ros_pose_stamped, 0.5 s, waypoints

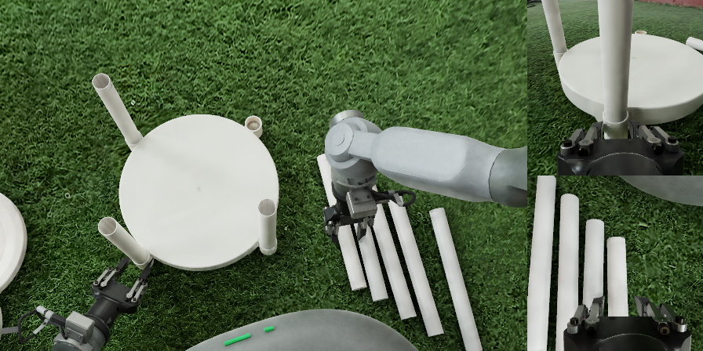R 332 -219 34, -30 2 -95, 6 100 0, 43. L 402 176 25, 67 -53 -53, -62 -78 0, 35. Camera 119 8 1248, 30 -8 -95, -26 -96 0
right_pose: {position: {x: 0.3323, y: -0.2189, z: 0.0342}, orientation: {x: -0.029, y: -0.988, z: -0.005, w: 0.150}}
right_gripper: {position: 0.0430}
left_pose: {position: {x: 0.4023, y: 0.1760, z: 0.0249}, orientation: {x: 0.825, y: -0.288, z: 0.460, w: 0.160}}
left_gripper: {position: 0.0349}

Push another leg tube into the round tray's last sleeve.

right_pose: {position: {x: 0.3296, y: -0.2196, z: 0.0178}, orientation: {x: -0.027, y: -0.988, z: -0.004, w: 0.153}}
left_pose: {position: {x: 0.4024, y: 0.1758, z: 0.0251}, orientation: {x: 0.824, y: -0.289, z: 0.460, w: 0.160}}
left_gripper: {position: 0.0000}
